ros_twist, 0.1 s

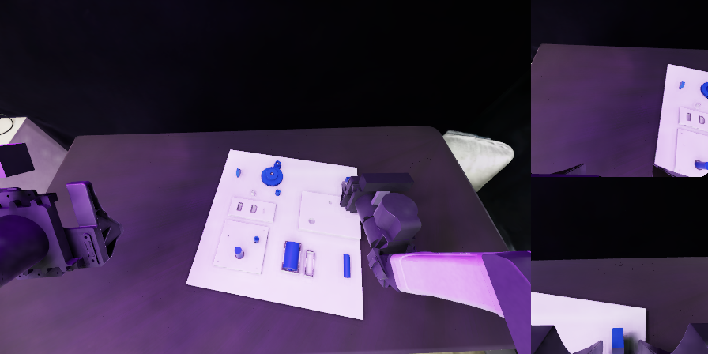R 484 -258 28, 97 -7 -22, -7 -100 0, 38. L 333 243 231, 73 -1 -68, -1 -100 0, 74. Camera 210 -1 554, 52 -5 -85, -9 -100 0

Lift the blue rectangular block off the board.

right_twist: {linear: {x: 0.000, y: 0.000, z: 0.000}, angular: {x: 0.00, y: 0.00, z: 0.00}}
right_gripper: {position: 0.038}
left_twist: {linear: {x: 0.000, y: 0.000, z: 0.000}, angular: {x: 0.00, y: 0.00, z: 0.00}}
left_gripper: {position: 0.074}
